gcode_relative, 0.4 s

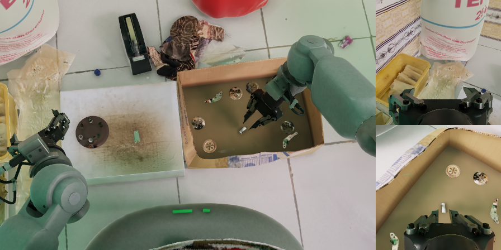R 438 -139 43, -27 35 -90, 74 67 4, 21. L 385 369 230, 60 43 -67, 59 -81 0, 96. Camera 114 15 1253, 26 1 -97, 2 -100 0

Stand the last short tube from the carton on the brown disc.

T1 G91 G1 X-0.4 Y0.3 Z-8.8 A-2.4 B1.0 C1.7 S21.1
T2 G91 G1 X0.0 Y0.0 Z0.0 A0.0 B0.0 C0.0 S96.5
